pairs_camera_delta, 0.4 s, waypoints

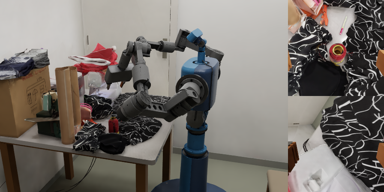R -50 -165 2192, -10 63 77, 40 73 -55, 65. L -151 -51 1631, -30 58 76, 87 -16 47, 68. Camera 812, 0 -94 -34

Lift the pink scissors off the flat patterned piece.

R: position x=+32 y=+108 z=-8 rotation rx=-30.9 ry=+1.6 rz=+15.8 grip=-6 | L: position x=+0 y=+0 z=+0 rotation rx=+0.2 ry=-0.3 rz=+0.4
